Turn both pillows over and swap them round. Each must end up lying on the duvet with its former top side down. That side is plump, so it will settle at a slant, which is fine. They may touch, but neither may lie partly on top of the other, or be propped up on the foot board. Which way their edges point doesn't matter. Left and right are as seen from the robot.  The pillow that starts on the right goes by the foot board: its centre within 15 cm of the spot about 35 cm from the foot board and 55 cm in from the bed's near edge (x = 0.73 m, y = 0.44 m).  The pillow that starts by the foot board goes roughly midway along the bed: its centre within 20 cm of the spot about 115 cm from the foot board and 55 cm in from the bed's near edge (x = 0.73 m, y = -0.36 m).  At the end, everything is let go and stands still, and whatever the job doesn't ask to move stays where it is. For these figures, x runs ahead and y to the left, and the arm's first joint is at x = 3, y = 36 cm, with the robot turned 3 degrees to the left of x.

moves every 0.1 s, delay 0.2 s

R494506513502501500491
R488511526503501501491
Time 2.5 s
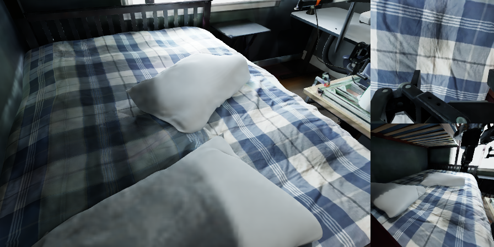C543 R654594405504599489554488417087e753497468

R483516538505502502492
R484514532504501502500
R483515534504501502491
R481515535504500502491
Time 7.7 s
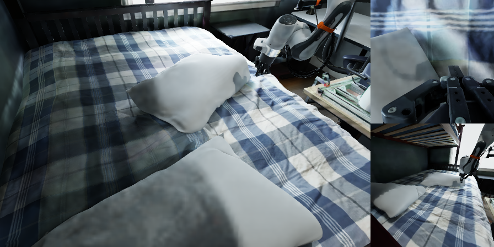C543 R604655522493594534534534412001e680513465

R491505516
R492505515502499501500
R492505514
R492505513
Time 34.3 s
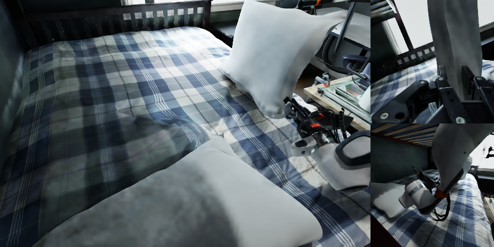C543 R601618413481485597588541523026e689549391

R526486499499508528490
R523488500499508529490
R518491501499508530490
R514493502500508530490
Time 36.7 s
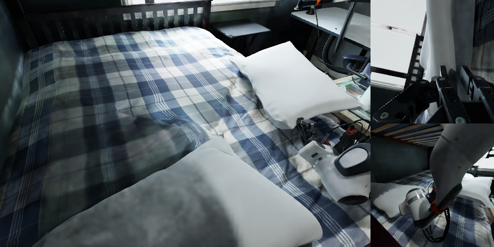C543 R619644413500505600525597495024e690557387

R491491504506501504490
R491491504506501503490
R492491504506500503490
R495491503506500502490
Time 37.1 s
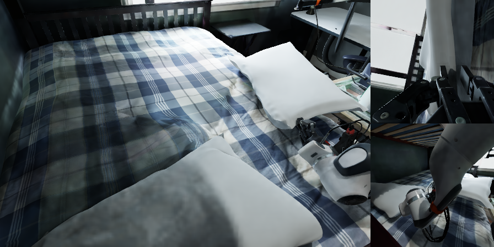C543 R618644413500505600524597495024e690557387

R497490501505500501490
R500490499505500500490
R501490498504499500490
R501491499503499500490
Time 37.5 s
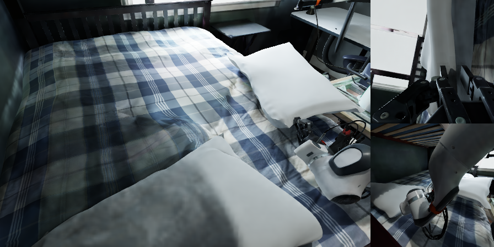C543 R616644414501503600521598497024e690560387

R500493499
R499496500
R498497501
R498498502
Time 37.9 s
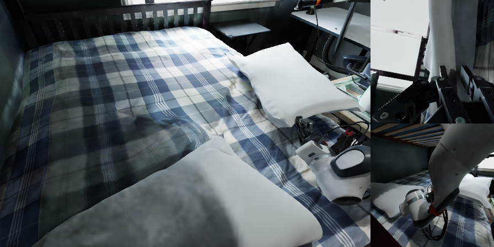C543 R617642413501501600521598499024e690560387

R498499502
R499499502
hold
hold
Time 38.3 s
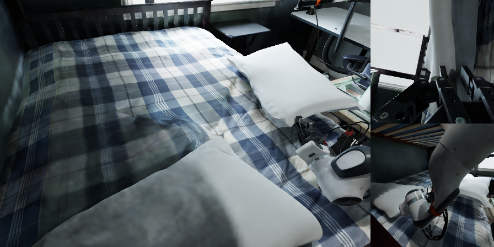C543 R616642413500500600521598500024e690560386

R501500502
R501500502
hold
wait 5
R501502500
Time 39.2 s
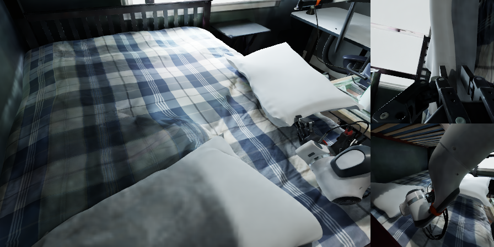C543 R616641414500499600521598501025e690560387

R501503499
R501503499
R501503499
R501503499499500500540
R500503499499500500540
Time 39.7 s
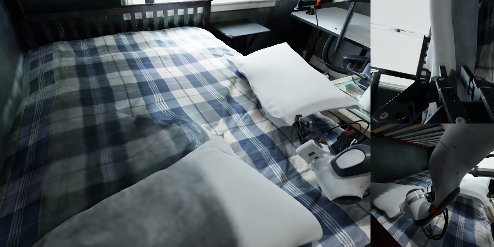C543 R616641414500499600521598501025e690560387

R500503499499500500540
R500503499499501500540
R501504498498501500540
R501504498498501500537
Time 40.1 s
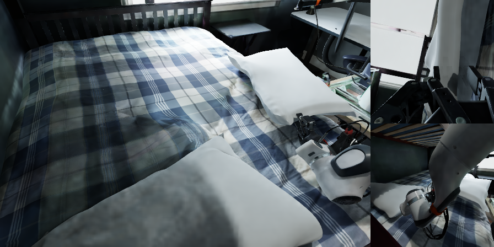C543 R616641414500499600522598501046e690559387

R501504498499501500528
R501504498499501501519
R500503498499501501510
R500503498
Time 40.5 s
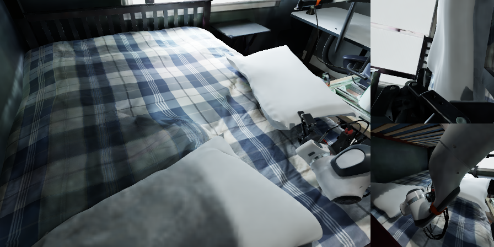C543 R616641414500499600522597501086e690559387

R500503499
R500502499
R500502499
hold
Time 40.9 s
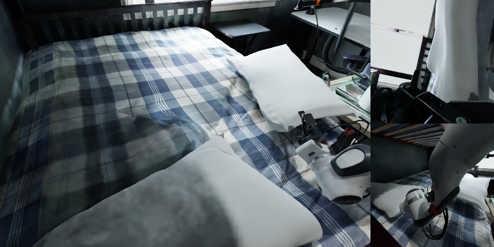C543 R616641414501500600522598500087e690559387

hold
hold
hold
R499497494499499500500
R499493487497498500500
